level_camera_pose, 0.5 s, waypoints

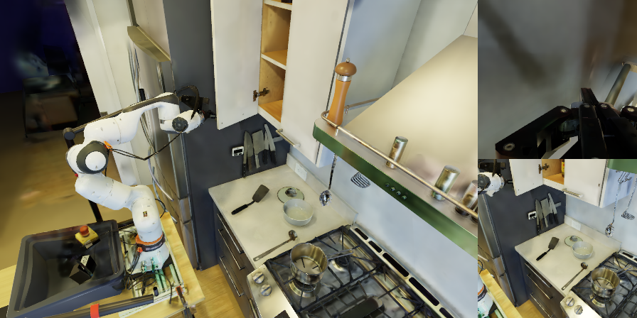R -161 699 1384, 28 28 92, 96 0 -29, 0. Camera 1290, 0 59 81, 100 0 0
R460675596528528592596500471000

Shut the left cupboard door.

R464674599529526592595499470000
